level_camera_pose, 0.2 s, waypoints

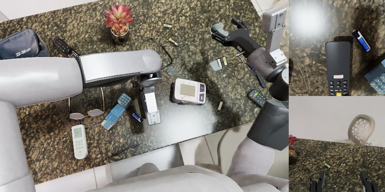R 261 511 380, -42 27 87, 90 1 43, 70. L -1 698 243, -4 98 17, -98 0 -20, 39. Camera 748, 0 96 27, 100 0 0
R565628345458527587590501543070 L500675311496598517402500480039

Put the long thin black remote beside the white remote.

L492667308497599516402500479017
